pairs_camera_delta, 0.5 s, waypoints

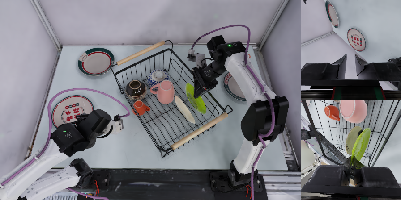R 186 -24 904, -49 43 76, 76 -22 61, 5. L -252 75 861, -11 -28 95, 10 95 29, 28. Camera 958, -2 -51 -86

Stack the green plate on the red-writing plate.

R: position x=-28 y=-49 z=-97 rotation rx=+24.5 ry=-14.5 rz=-11.2 grip=-5 | L: position x=+68 y=-64 z=-113 rotation rx=-8.5 ry=+26.7 rz=+27.4 grip=+3
